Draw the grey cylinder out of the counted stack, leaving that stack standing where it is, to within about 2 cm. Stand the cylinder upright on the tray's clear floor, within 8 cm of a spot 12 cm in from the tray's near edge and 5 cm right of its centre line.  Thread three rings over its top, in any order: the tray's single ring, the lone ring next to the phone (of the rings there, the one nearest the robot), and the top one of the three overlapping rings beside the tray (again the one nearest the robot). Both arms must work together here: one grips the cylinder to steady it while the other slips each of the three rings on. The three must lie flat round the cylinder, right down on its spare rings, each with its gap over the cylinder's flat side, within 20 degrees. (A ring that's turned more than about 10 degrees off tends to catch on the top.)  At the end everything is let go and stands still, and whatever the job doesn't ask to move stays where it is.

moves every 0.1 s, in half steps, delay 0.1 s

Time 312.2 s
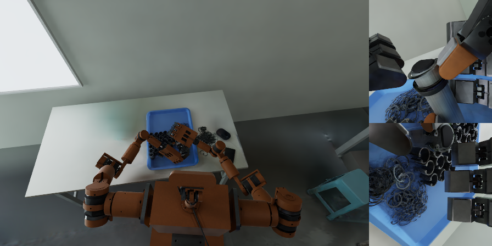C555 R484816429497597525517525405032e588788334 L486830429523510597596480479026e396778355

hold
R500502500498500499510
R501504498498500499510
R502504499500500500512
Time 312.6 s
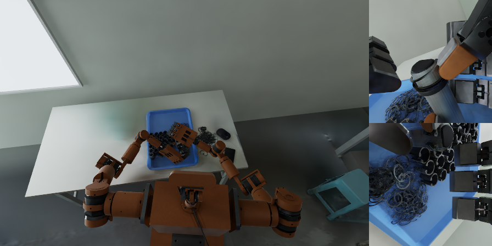C555 R484816429497597525517525405041e588788334 L486830429523510597596480479026e396778355

R501504498500500500510
hold
hold
hold
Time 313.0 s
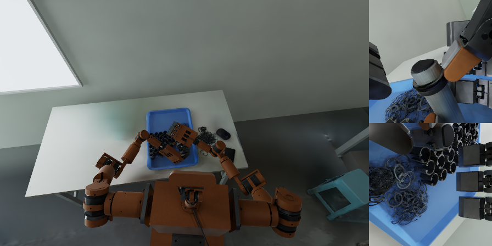C555 R484816429497597525517525405052e589788334 L486831429523510597596480479026e396778355

hold
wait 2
R503494497
R504488493
R504476495
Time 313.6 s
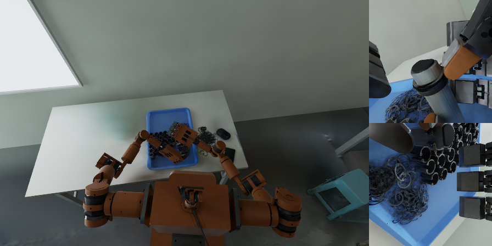C555 R485815429497597525517525405052e589788334 L486831429523510597596480479026e396778355

R503468497
R505440504
R504416507
R514440508
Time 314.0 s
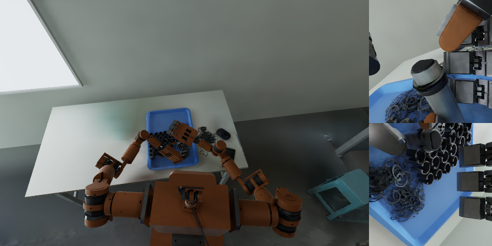C555 R485806427497597523517524404052e594788335 L486831429523510597596480479026e396778355

R526474505
R528490498
R530490498
R528490496
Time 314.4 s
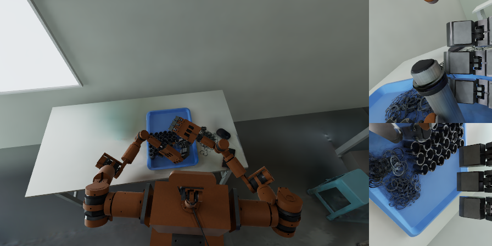C555 R489799428497597525517525405052e601787338 L486831429523510597596480479026e396778355

R528490496
R528490498
R523492498
R523492498
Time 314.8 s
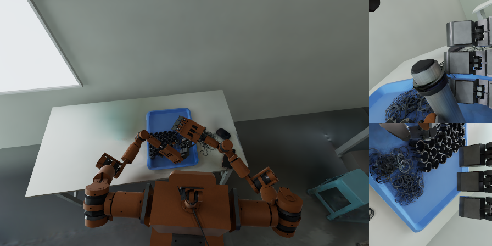C555 R495797427497597525517525405052e607787337 L486831429523510597596480479026e396778355

R526492497
R528492496
R528492496
R528492498
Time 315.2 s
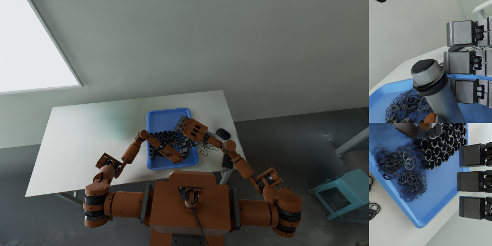C555 R500795427497597525517525405052e612787337 L486831429523510597596480479026e396778355

R528492498
R528490496
R524492496
R523494494e513504491
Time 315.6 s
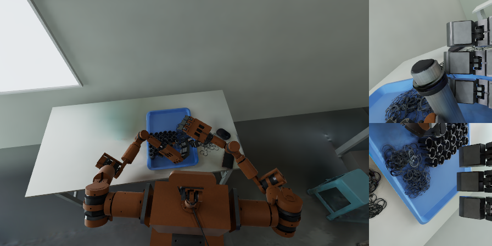C555 R505793426497597525517525405052e617787336 L486831429523510597596480479026e396778355

R524492490e516504488
R526492491
R527494491
R527492491
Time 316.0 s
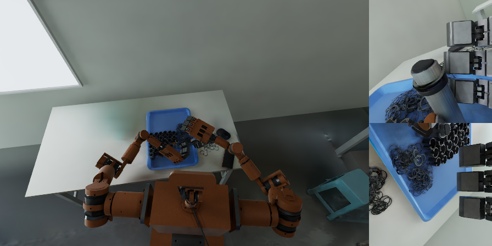C555 R510791424497597525517525405052e621787334 L486831429523510597596480479026e396778355

R527492491
R527492491
R523494492
R521496493
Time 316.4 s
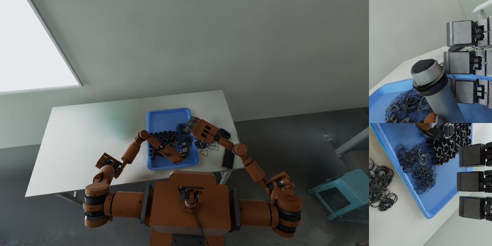C555 R515790422497597525517525405052e626787332 L486831429523510597596480479026e396778355

R519496493
R517496492
R517496492
R516496494
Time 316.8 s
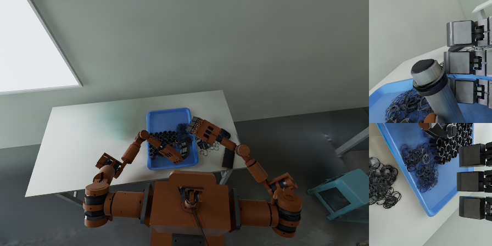C555 R519789420497597525517525405052e630787331 L486831429523510597596480479026e396778355

R514496496
R510496495
R509496496
R509498496
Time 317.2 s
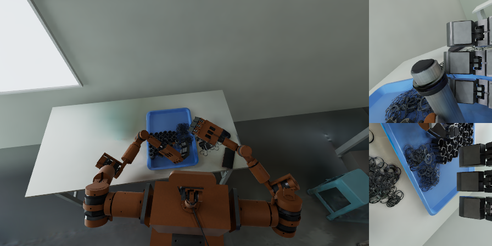C555 R522788419497597525517525405052e632787330 L486831429523510597596480479026e396778355

R509498496
R509498496
R507498498
R505498497
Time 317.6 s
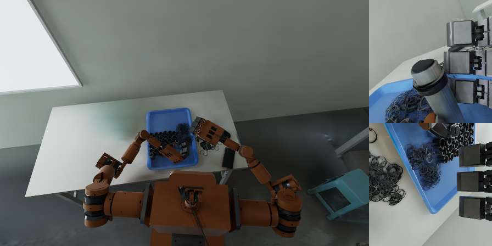C555 R524787419498597525517525405052e634786329 L486831429523510597596480479026e396778355

R505498497
R505498497
R504498499
R504500499
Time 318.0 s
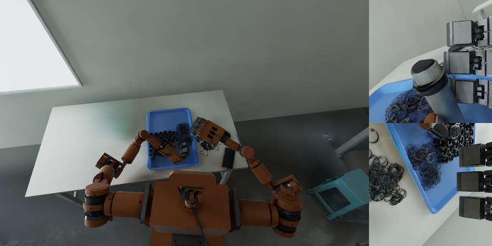C555 R524787418498597525517525405052e635786329 L486831429523510597596480479026e396778355

R505500497
R505500497
R504498499
R504498499
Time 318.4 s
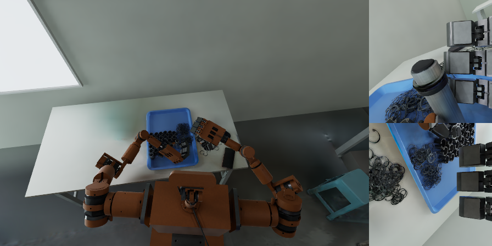C555 R525787418498597525517525405052e635786328 L486831429523510597596480479026e396778355

R505498497
R505498497
R505498497
hold
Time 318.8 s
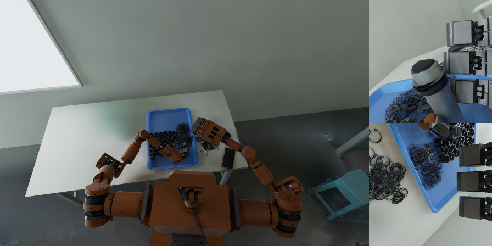C555 R526787417498597525517525405052e636786328 L486831429523510597596480479026e396778355

hold
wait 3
L499502502495500503500
L501502504491500504500
L503500505491500504500
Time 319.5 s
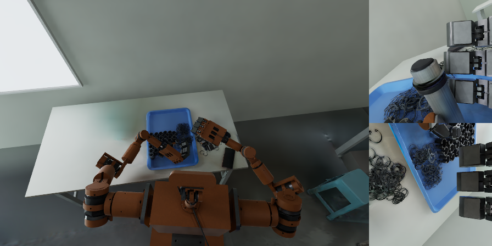C555 R527786417498597525517525405052e636786328 L486831429523512597596480480026e397777356

L503500505490500505500
L501500502495500505505
L499500502499502502505
L498502499500500500508
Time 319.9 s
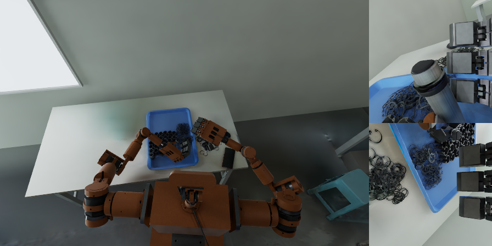C555 R527786417498597525517525405052e636786328 L486831430523517596596481481030e400775359

L498502499498500499510
L496500501498500499517
L493500502500500500518
L493494490500500500510
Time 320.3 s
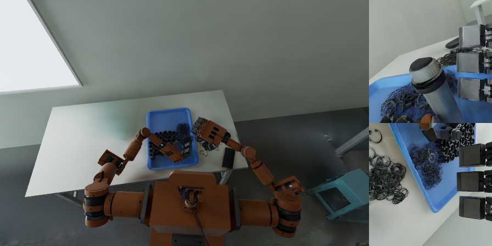C555 R527786417498597525517525405052e636786328 L486831430523518596596481480054e399775358

L491486479
L491482473500500500505
L489484472500500500505
L487468459
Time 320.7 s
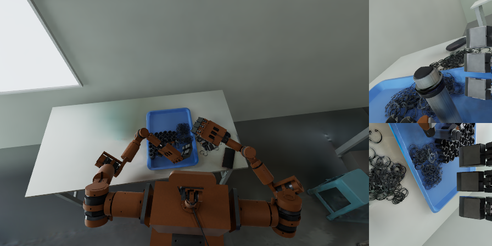C555 R527786417498597525517525405052e636786328 L484827427523517596596482481064e394777356

L480452446500500500505
L473442436
L467442434
L463442433
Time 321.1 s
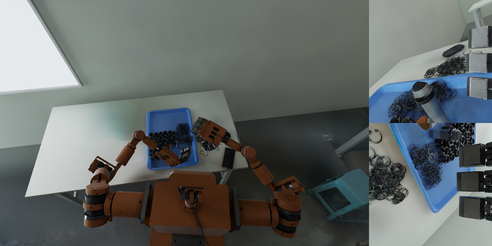C555 R527786417498597525517525405052e636786328 L480817415522517596596482481068e385780350

L461442433
L476468462
L493492490
hold
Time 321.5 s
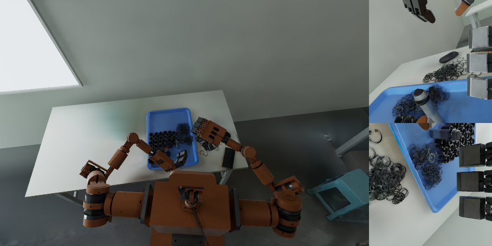C555 R527786417498597525517525405052e636786328 L474808404523517596596482480069e375780345

hold
hold
hold
hold
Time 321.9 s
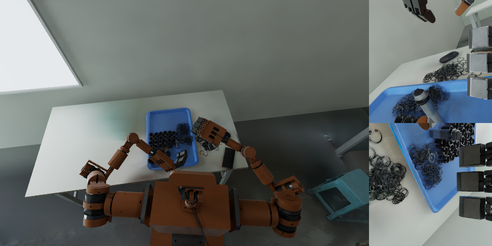C555 R527786417498597525517525405052e636786328 L474808404523517596596482480068e375780345

hold
hold
hold
hold
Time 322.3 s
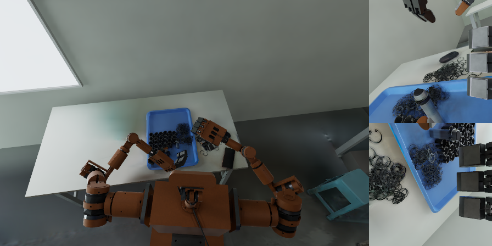C555 R527786417498597525517525405052e636786328 L474808404523517596596482480068e375780345

hold
hold
hold
hold
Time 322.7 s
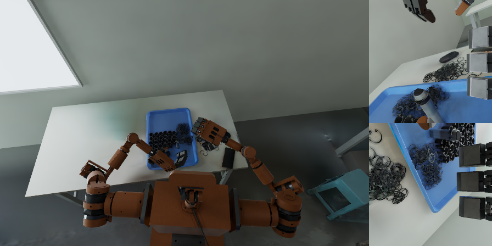C555 R527786417498597525517525405052e636786328 L474808404523517596596482480068e375780345

done
